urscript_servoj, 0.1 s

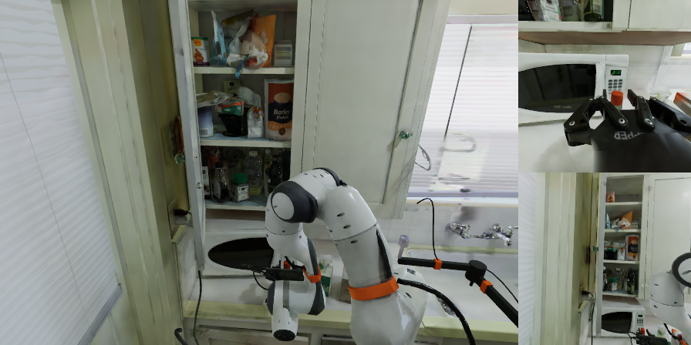R joints 11 35 0 -148 -129 88 2, 507 -110 175, 77 -64 -1, -64 -77 0, 52. Camera -240 526 978, 77 -52 -37, -55 -83 0
servoj([0.1947, 0.6165, 0.0078, -2.5767, -2.2431, 1.5336, 0.0386])
rq_move(105)

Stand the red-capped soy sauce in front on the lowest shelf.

servoj([0.1680, 0.6338, -0.0240, -2.5432, -2.3133, 1.5817, 0.0340])
rq_move(103)
